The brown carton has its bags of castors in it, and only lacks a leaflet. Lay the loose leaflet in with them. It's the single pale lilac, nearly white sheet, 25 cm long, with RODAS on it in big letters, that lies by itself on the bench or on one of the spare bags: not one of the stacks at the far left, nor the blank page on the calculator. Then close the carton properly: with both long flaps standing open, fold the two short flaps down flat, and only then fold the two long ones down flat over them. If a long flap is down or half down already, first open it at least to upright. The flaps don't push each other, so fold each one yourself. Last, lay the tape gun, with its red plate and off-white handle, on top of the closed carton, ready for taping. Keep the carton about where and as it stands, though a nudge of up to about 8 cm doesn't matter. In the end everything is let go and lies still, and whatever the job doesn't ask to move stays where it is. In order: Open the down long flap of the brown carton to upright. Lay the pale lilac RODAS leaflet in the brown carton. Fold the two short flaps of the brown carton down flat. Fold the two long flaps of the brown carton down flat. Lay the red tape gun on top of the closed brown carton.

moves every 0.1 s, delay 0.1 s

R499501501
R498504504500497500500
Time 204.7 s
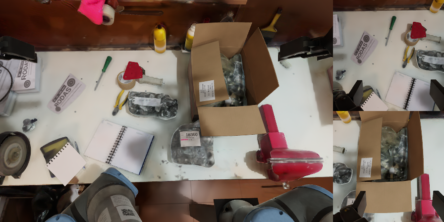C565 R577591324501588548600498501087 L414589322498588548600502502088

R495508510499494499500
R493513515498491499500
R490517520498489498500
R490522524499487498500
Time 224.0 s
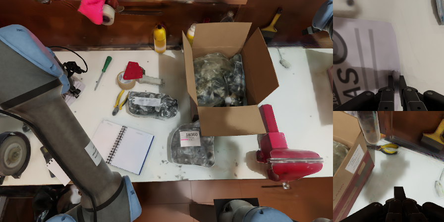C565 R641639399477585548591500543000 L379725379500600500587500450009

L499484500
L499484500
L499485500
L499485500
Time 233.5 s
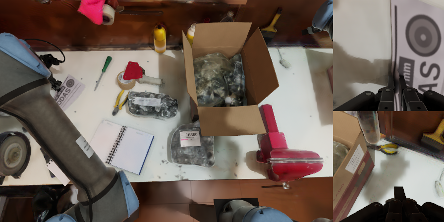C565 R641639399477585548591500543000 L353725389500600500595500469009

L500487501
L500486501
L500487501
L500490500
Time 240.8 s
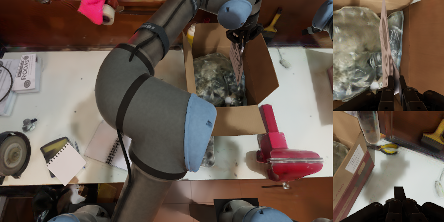C565 R641639399477585548591500543000 L579648388528596505596472499009

L501517500
L500517499
L499517500
L498517499
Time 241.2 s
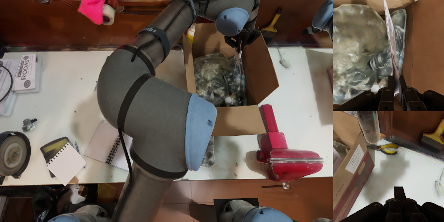C565 R641639399477585548591500543000 L579654388528596505596472499009

L497516500
L496516500
L495516500499500501492
L493516500
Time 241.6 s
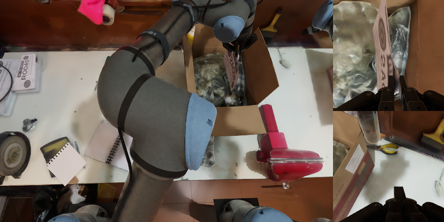C565 R641639399477585548591500543000 L579659388528596505596472499009

L492515500
L490514500500500502492
L491512500
L490511501
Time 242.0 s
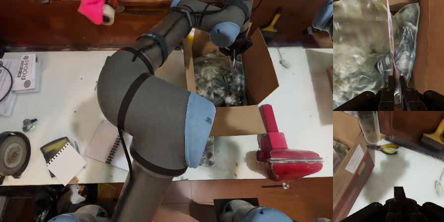C565 R641639399477585548591500543000 L576665388525597504597475499009

L490511500500499501492
L489510501501499502492
L489508500
L489509501501500502492
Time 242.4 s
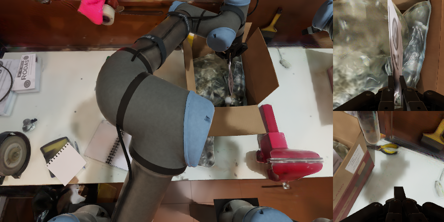C565 R641639399477585548591500543000 L572671388523597505597477500009

L489509500
L489509501500500502492
L488510500
L488508501
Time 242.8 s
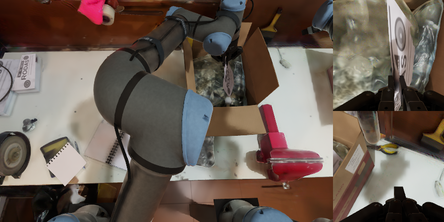C565 R641639399477585548591500543000 L568675388522598505598478500009

L487510500500500502492
L487508501
L488507501
L487508500500500501492
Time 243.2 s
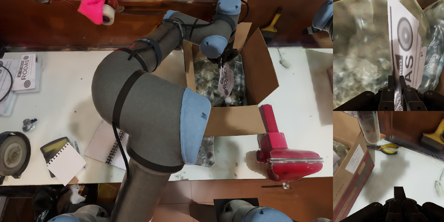C565 R641639399477585548591500543000 L564679388520598504598480500009

L487506500
L486506501501500502492
L486506501
L487506501
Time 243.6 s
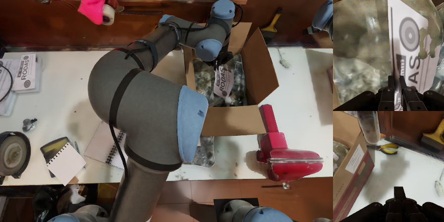C565 R641639399477585548591500543000 L560682388518598505598482500009

L486506500500500501492
L487506500
L486506500500500502492
L486506501
